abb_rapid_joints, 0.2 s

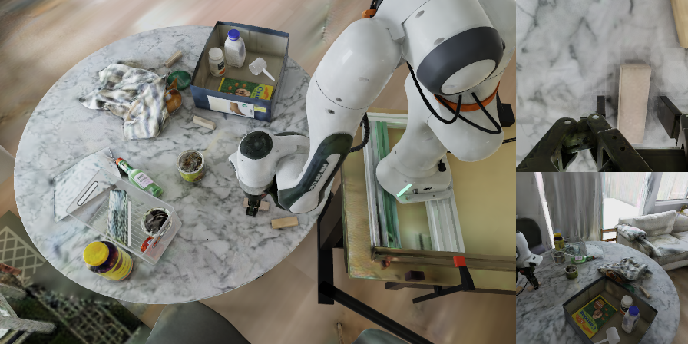R joints 26 17 -9 -147 7 166 18, 424 117 15, 0 0 -100, 15 99 0, 53. Camera 395 498 992, 3 -45 -89, -100 -7 0
MoveAbsJ [25.8,17.1,-8.7,-147.4,7.3,166.0,18.3], vmax, fine, tool0;
g_MoveTo 53.4;

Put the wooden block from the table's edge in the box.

MoveAbsJ [25.7,17.1,-8.7,-147.4,7.3,166.0,18.3], vmax, fine, tool0;
g_MoveTo 13.1;
